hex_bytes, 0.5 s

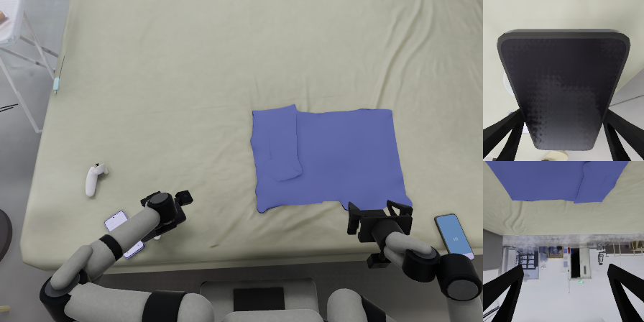R 291 784 244, -3 62 79, -100 0 -4, 89. L -284 1082 294, -16 98 -6, 49 3 -87, 82. Camera 1167, -2 91 42, 100 2 0

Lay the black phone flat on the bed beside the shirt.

800800800800800800029B3596683984B80C887452
